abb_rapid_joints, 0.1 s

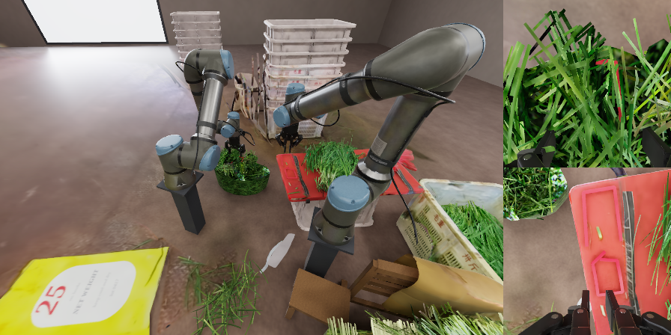R joints -31 -88 -128 -55 91 41, 317 -87 141, 1 -1 -100, 30 -95 2, 20. L joints -80 -136 -120 -15 91 11, 509 317 -142, 0 -1 -100, -2 -100 1, 88. Camera -533 -241 745, 70 29 -65, 38 -92 0
T_ROB_R: MoveAbsJ [-31.1,-87.6,-128.0,-55.3,91.1,41.4], vmax, fine, tool0;
T_ROB_R: g_MoveTo 20.0;
T_ROB_L: MoveAbsJ [-79.9,-136.3,-120.1,-15.2,90.8,11.2], vmax, fine, tool0;
T_ROB_L: g_MoveTo 87.6;

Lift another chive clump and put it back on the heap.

T_ROB_R: g_MoveTo 19.8;
T_ROB_L: MoveAbsJ [-79.9,-138.8,-119.5,-13.3,90.7,11.2], vmax, fine, tool0;
